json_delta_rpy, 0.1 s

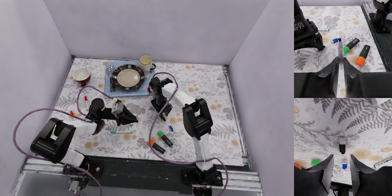R 317 -99 38, -2 -1 -100, 54 -84 0, 29. L 226 48 152, -2 -100 -1, -100 2 2, 8. Camera -132 -20 943, 53 2 -85, 7 -100 1

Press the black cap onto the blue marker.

{"right": {"position": {"x": -0.7, "y": -1.1, "z": -7.3}, "rotation": {"roll": -0.4, "pitch": 0.4, "yaw": 0.1}, "grip": 0.33}, "left": {"grip": 0.00}}
